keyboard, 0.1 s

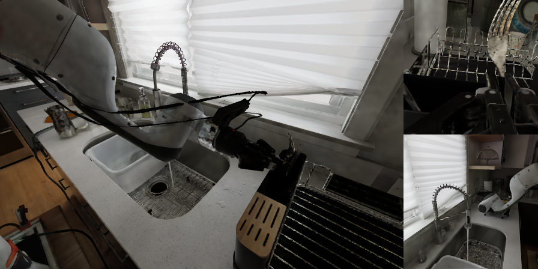R 181 271 292, 78 9 -62, -61 -11 -79, 7. Camera 479, -1 52 85, 100 2 0

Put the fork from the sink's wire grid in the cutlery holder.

> r1 x4
